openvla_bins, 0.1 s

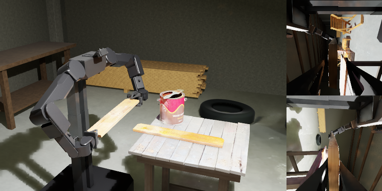R -272 211 1716, 20 -39 90, -2 -92 -40, 20. L -80 45 2168, -53 30 -80, 0 94 35, 59. Base. Camera 888, 0 -94 -34

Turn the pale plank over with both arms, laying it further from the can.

128 128 128 128 128 128 0 128 129 127 128 128 129 50 128 128 128
